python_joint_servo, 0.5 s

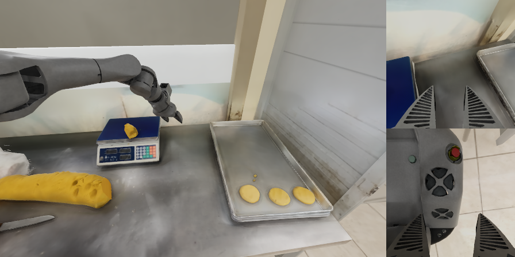R joints -86 0 0 -69 0 -34 1, -23 -230 -401, -2 0 -100, 0 -100 0, 119. L joints -45 37 104 -74 -123 40 27, 750 117 199, 54 -20 -82, -25 -97 7, 68. Base. Camera 55 23 648, 81 -1 -59, -1 -100 0
right.servo_j([-1.501, 0.000, 0.005, -1.200, -0.006, -0.594, 0.011])
right.gripper.move(0.119)
left.servo_j([-0.787, 0.649, 1.809, -1.297, -2.149, 0.706, 0.478])
left.gripper.move(0.068)
base.move(0.000, 0.000, 0.000)

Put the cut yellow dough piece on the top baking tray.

left.servo_j([-0.774, 0.925, 1.679, -1.195, -2.140, 0.873, 0.493])
left.gripper.move(0.069)
base.move(0.000, 0.000, 0.001)
